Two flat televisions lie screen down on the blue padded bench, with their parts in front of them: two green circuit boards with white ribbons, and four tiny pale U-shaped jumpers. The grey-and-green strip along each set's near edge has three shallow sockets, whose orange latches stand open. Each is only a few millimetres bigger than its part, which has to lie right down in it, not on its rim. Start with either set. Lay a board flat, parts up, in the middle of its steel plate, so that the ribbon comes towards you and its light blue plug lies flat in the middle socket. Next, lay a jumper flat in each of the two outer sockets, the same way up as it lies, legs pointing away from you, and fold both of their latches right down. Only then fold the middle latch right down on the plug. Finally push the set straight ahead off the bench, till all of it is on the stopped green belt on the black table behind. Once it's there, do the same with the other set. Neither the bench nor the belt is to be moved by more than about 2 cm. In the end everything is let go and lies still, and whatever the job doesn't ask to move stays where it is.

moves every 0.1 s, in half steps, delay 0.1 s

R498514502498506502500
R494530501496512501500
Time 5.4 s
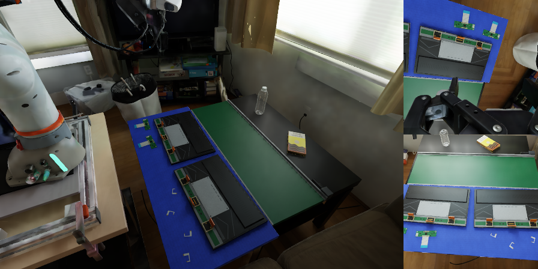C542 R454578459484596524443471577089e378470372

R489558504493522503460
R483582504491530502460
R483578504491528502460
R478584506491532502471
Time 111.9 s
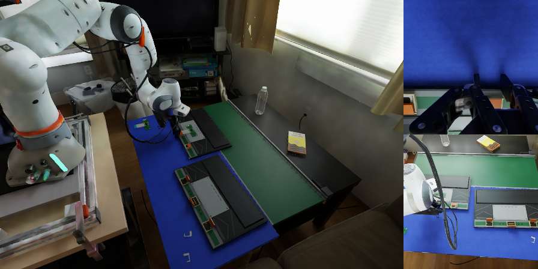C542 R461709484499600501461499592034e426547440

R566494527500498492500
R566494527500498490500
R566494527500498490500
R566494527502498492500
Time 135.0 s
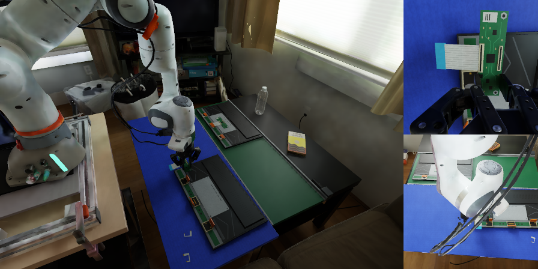C542 R482693409499600498592501539032e449526408

R571486438504494499490
R576488431504494499490
R579488427504494499490
R571490438505494497490
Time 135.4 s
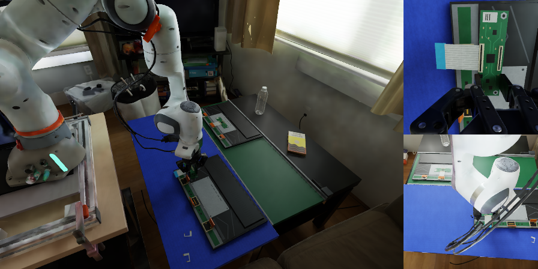C542 R490693398499600498592502540032e452526402

R571492438505494497490
R571494438505494497490
R560496452504494499490
R562500450504494499490
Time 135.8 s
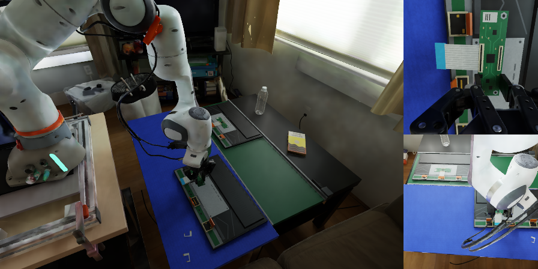C542 R498691388499600499591501540032e454526396

R562504448503494497490
R554504460503494497490
R552512460503494497490
R549516462503494497490
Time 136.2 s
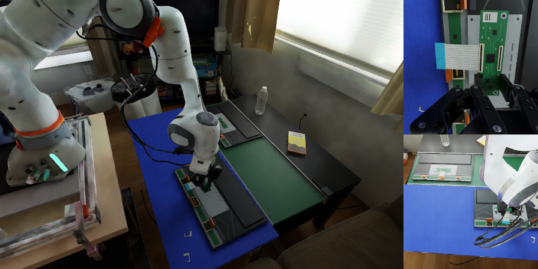C542 R503691381499600499591501541032e456527392

R546514469503494497490
R543522472503494497490
R537524479503494497490
R534526483503494497490
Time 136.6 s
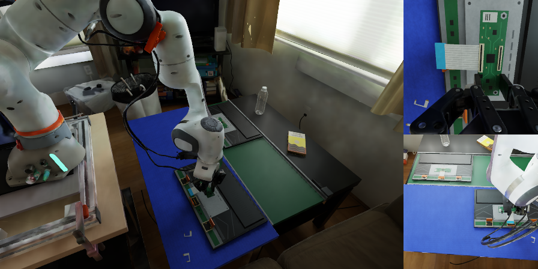C542 R507693376499600499591501541032e457529389

R531520488503494497490
R528520494503494497490
R525520497503494497490
R525520499503494497490
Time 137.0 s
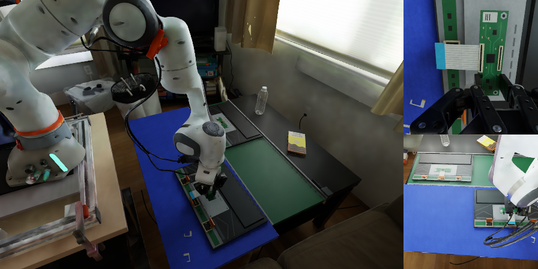C542 R508696375499600499591501541032e458532388

R523516499503494497490
R525512499503494497490
R525508499503496497490
R525506499503496497490
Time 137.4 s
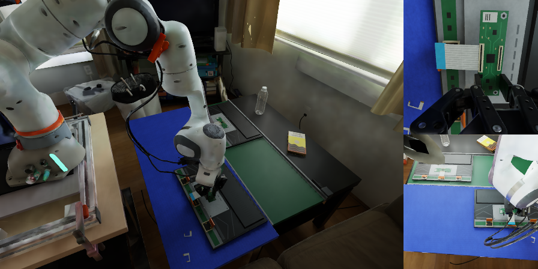C542 R508698375499600499591502542032e459534389

R523506499503496497490
R521506498503496497490
R521506498503496497490
R521506498503496497490
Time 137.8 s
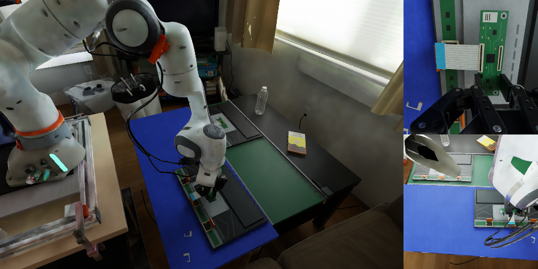C542 R508699375499600499591502542032e459535389

R523504499503496497490
R523504499503496497490
R523504499503496497490
R521506498503496497490
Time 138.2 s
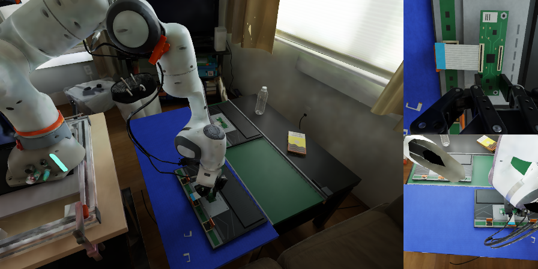C542 R508699375499600499591502542032e459535389

R516506499
R512504501
R508504502
R505502503
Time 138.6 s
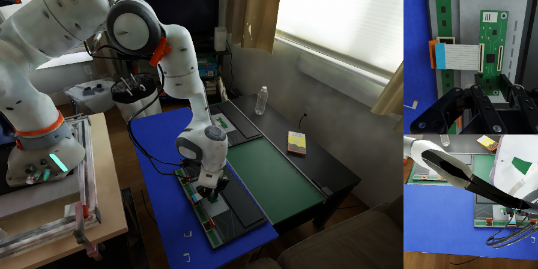C542 R510700374500600499590501543032e459536388

R505500503
R505500505
R503500505
hold
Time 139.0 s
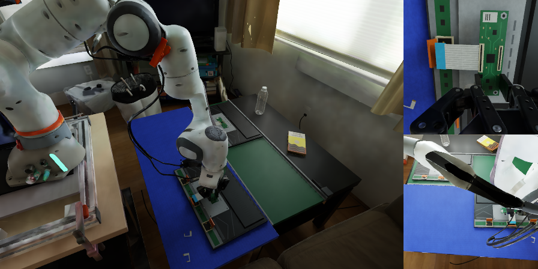C542 R511700374500600499590500544032e460536388

hold
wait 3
R500508498
R498518498
R498524498
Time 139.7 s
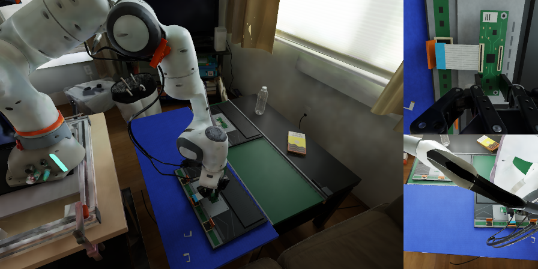C542 R511700375500600500590500544032e460537387

R500526498
R502522498
R504518499
R506516499
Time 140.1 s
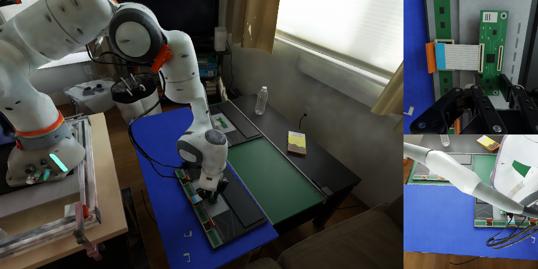C542 R510703375499600500590501544032e460539387

R507512497
R507508497
R505506497
R505504497
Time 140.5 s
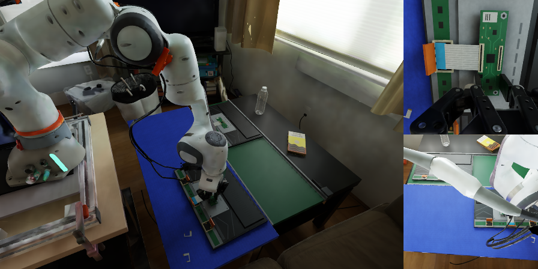C542 R510705375499600500590501544032e461541387

R504504499
R504504499
R502504498
R503504497
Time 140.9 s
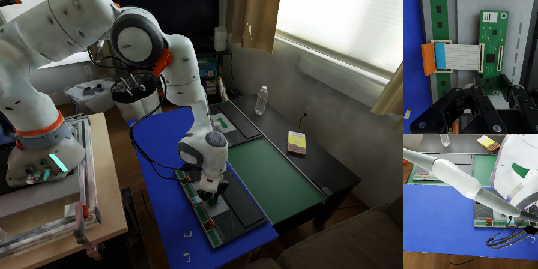C542 R510705375499600501590501544032e461541387

R503504497
R503504497
R502504498
R502504498
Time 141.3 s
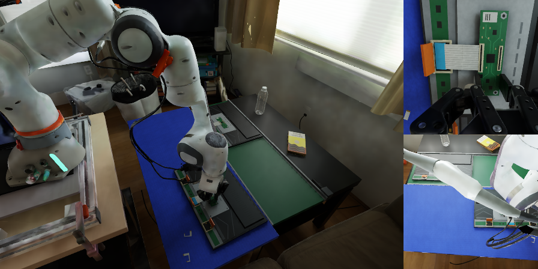C542 R510706375499600501590501544032e461542387

R502504498
R503504497
R503504497
R502502498
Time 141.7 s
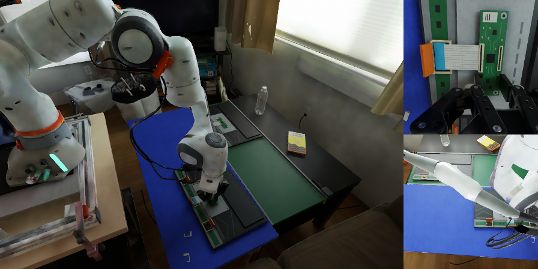C542 R510706375499600501590500544032e461542387

hold
hold
hold
hold
hold
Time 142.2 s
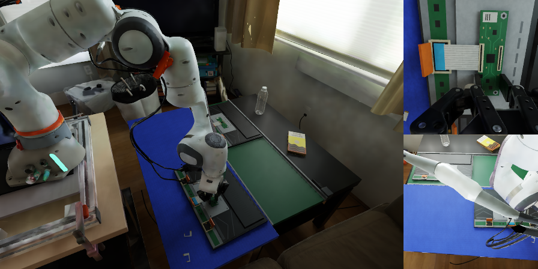C542 R511707374500600500590500544032e461543387

hold
R498500500500500500514
R498500500500500500514
R498500500500500500514
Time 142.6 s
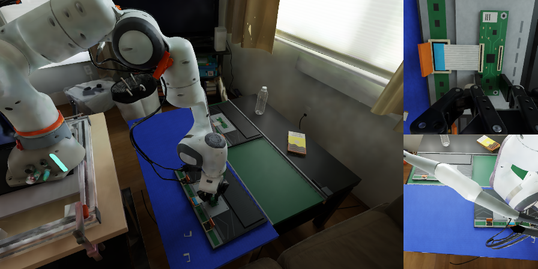C542 R511707374500600500590500544035e461543387

R500500500500500500508
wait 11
R498484500
R498468500
R498448498500508500500
R495430495500514500500
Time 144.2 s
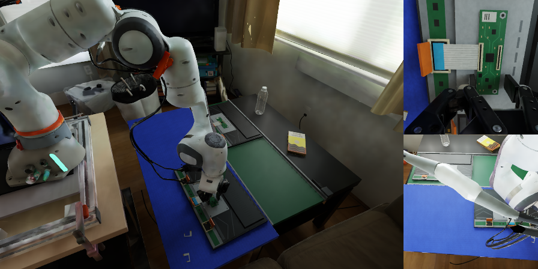C542 R511706374501600500590499543046e461542387

R482424478502530502500
R469426463499542504500
R459438446501552506500
R452452438501556506500
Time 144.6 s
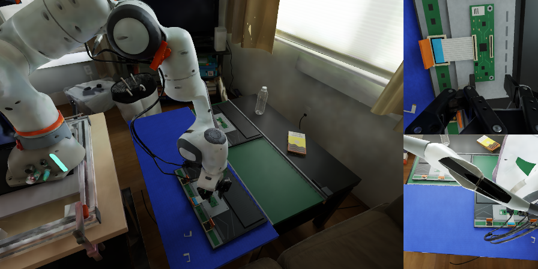C542 R512699371503600500595497531046e460537386

R448464436501558506500
R448472436501560504500
R452476436501560504500
R454478437501560504500
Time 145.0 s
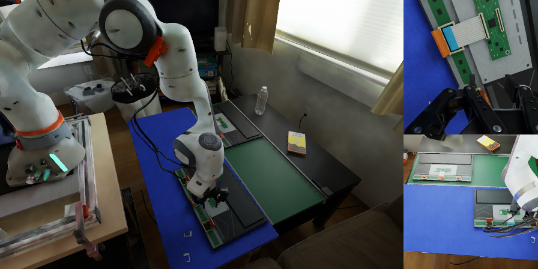C542 R506697361501600500600499504046e460533382

R458478438502560502500
R461478436500560502500
R463478437500560502500
R463478437500560502500
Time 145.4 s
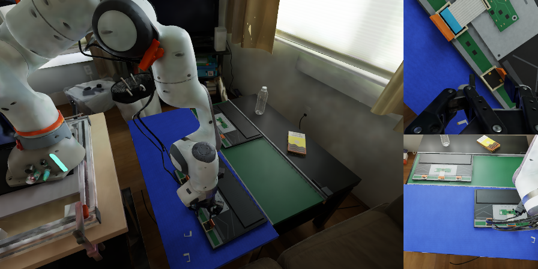C542 R501697351501600500597499476046e460532376

R462478439500560502500
R462478439500562502500
R464478439502562500500
R464478439502560500500
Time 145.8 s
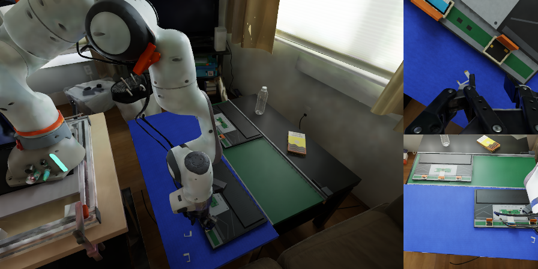C542 R496697341501600500586499449046e460532371

R464478439502560500500
R466478439502560502500
R466484441502560502500
R467492446504560501500
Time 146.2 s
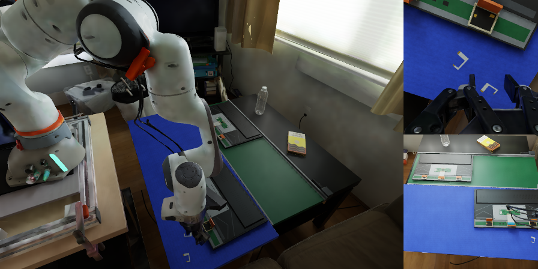C542 R491697330501600499568498427046e460532366

R470506457506558501500
R476520462506554501500
R483532474506550501500
R496540483504544501500
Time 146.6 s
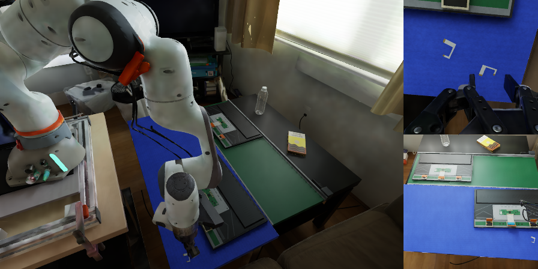C542 R486698323501600499547499412046e460533362

R504532493504532501500
R509532498502526500500
R512528501502524500500
R512522501502520500500
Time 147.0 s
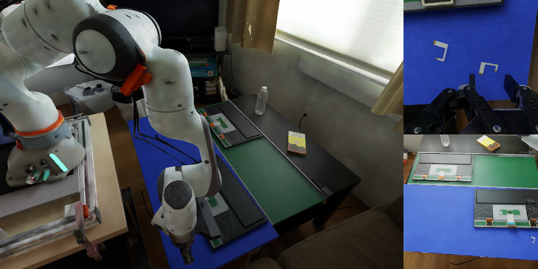C542 R484702321500600499533499406046e460538360

R512520501502516500500
R512518503502514500500
R512516503502512498500
R510512502502508498500
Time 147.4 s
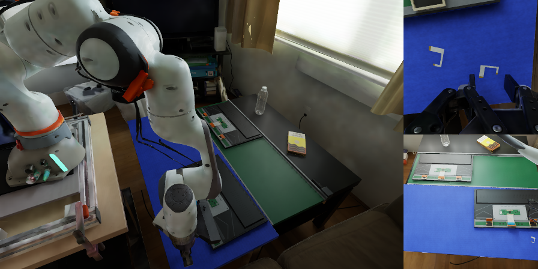C542 R485705321500600499527499404046e461540360

R510510502502506500500
R511506504e503510513
R511506504
R511504504
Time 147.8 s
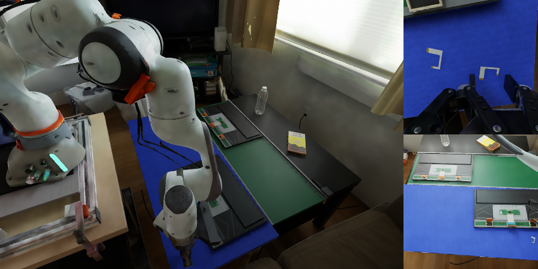C542 R485707321500600499526499403046e461542360

R509504504
R509504504
R509504504
R509504504
R509504504
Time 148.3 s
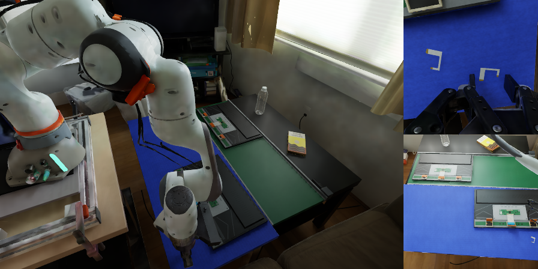C542 R485707321500600499526499403046e461543360

R509504504
R509504504
R508504502
R504504499
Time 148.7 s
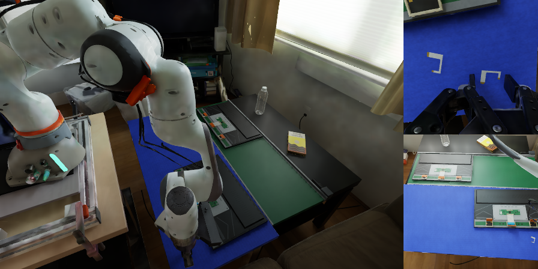C542 R486708321500600500525500403046e461543361

hold
hold
R497500497
hold
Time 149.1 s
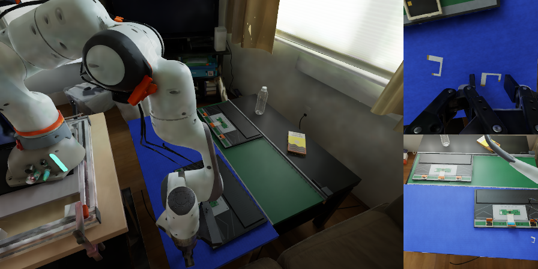C542 R486708321500600500524500403046e462544361

hold
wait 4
R500500498500502500500
R499502496500504500500
R499502494
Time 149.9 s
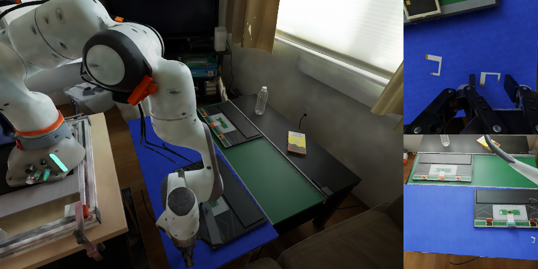C542 R486708321500600500523500403046e462544361

R499504494502506500500
R499506494
R501508494500506500500
R501508496
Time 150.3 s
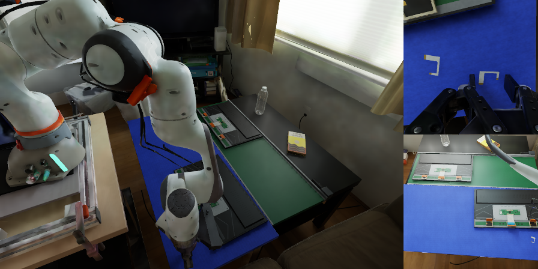C542 R486708320500600500521500402046e462544361

R502510498
R502510498
R502510498
R502510498
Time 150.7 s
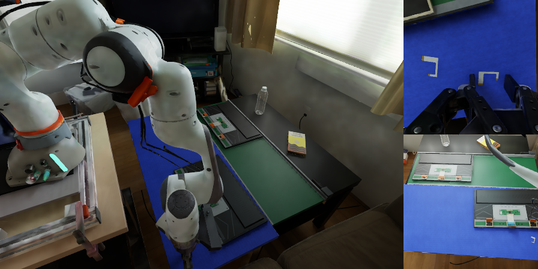C542 R486709320500600500519500402046e462545361

R502508498
R502508498
R502508498
R502508498
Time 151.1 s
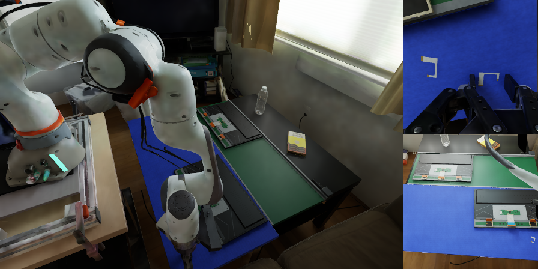C542 R486710320499600500519500402046e462546361

R502508498
R502508498
R502508498
R502510498
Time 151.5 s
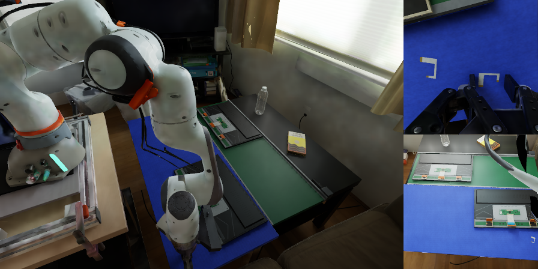C542 R486711320499600500520500402046e462546361

R502510498
R502510498
R502508498
R502508498
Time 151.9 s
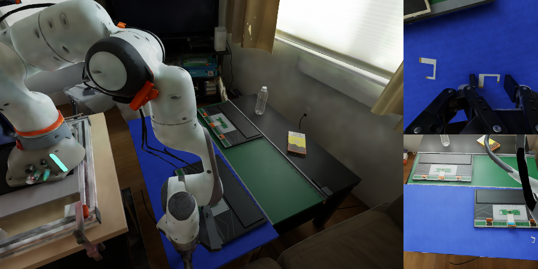C542 R486711320499600500520500402046e462547361

R502508498
R502508498
R502508498
R502508498
R502508498
R502508498
R502508498
R502504498500500498494
R502500498500500498494
R502500500500500498489
R500500502500500498494
R500500502500500498490
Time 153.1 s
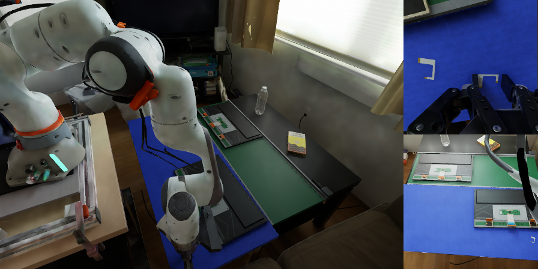C542 R486711320500600500520500402036e462547361

R500500502500500500495
R498500502500500500467
R498502502500500500471
R498502502500500500473
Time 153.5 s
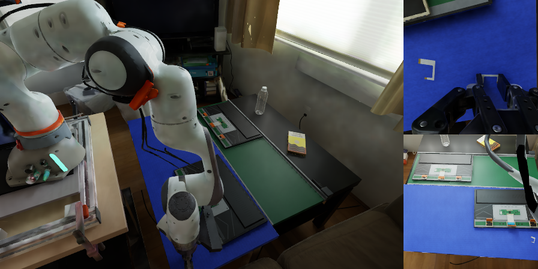C542 R486711320500600500520500402028e462546361

R498502502500500500473
R498502502500500500473
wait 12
R498486502
R498470502
R498456502500492500490
R498444502500484500490
R495440503500468500490
R495442505500454500490
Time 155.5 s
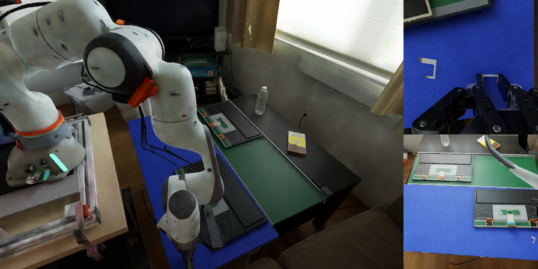C542 R487709320500600500523500403028e462544361

R492446507500446500490
R494452507500442500490
R496456509500440500490
R499458512500440500490
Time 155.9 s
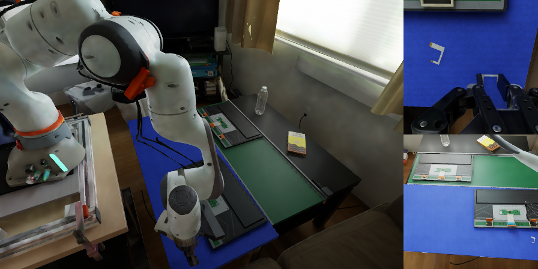C542 R487704320500600500546501411028e461540361

R502462517500440500490
R504462517500440498490
R504466519498438498490
R506466518498438498490
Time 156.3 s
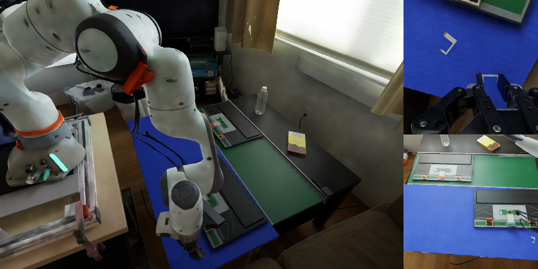C542 R488702322499600501569501428028e461537361

R506468518500438498490
R506470518500440498490
R506472518500440498490
R506474518498440498490
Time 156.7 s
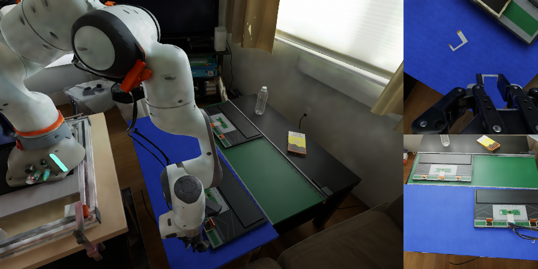C542 R490700325499600501587501451028e460535361

R506474518498438498490
R508476518498438498490
R508476518498438498490
R508476518500440498490
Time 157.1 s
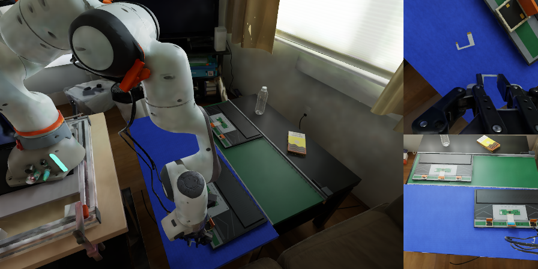C542 R492700328499600500598501478028e460534360

R508476518500440498490
R509476516500440498490
R509478516499440496490
R509478516499438496490
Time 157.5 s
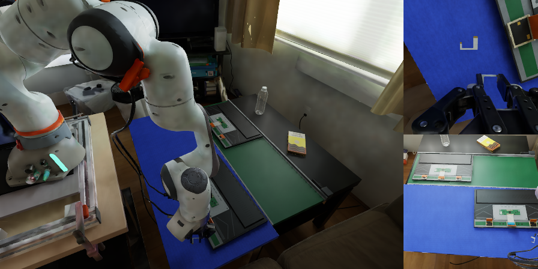C542 R493700331498600501600502504028e460534360

R508478518499438496490
R509478516500438498490
R511478517500440498490
R511478517498440498490
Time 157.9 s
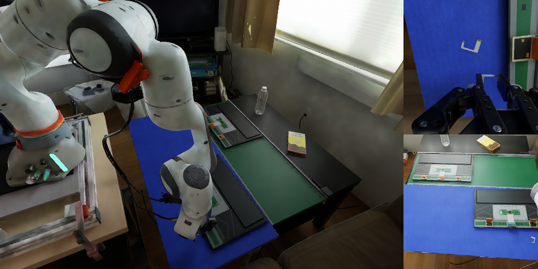C542 R495700334499600501593501536028e459534359

R510478519501440496490
R510478519501438496490
R510478519501438496490
R511478517499440496490
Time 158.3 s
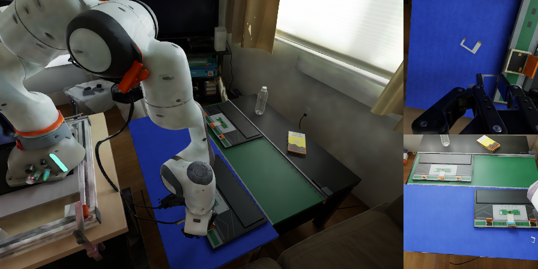C542 R497699337498600501579501561028e459534359

R511480517499440496490
R510480519499440496490
R510482519499438496490
R511482517499438496490
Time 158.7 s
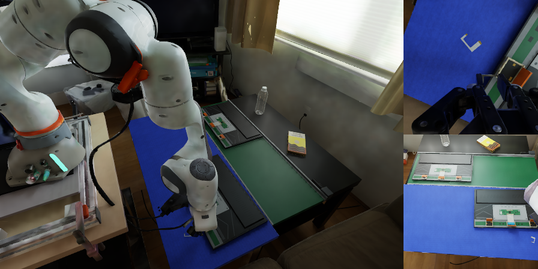C542 R499699340498600500558501581028e459533358

R513482517501438496490
R513484517501440496490
R513486517501440496490
R515488516501440496490
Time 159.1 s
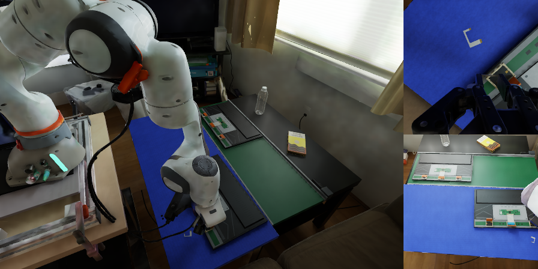C542 R501699342498600500532500595028e459533358

R515490516501440496490
R517494516501442496490
R515498514501446496490
R516500512501448496490
